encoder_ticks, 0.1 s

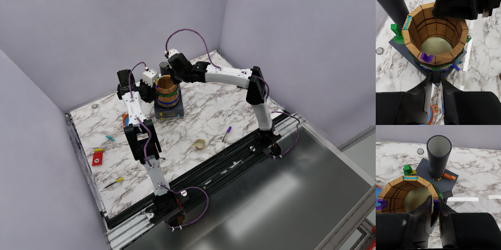R joints 37 118 112 -29 31 15, 494 -26 225, 87 2 -50, 6 -100 7, 13. L joints -12 114 103 -39 50 41, 459 99 195, 25 -83 -50, -95 -30 2, 15. Camera -183 311 940, 45 -29 -85, -54 -84 0
2472,3391,3325,1719,2406,2215,13,1916,3346,3223,1606,2620,2509,15

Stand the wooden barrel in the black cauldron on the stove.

2475,3393,3293,1759,2414,2213,0,1916,3348,3195,1637,2611,2515,0
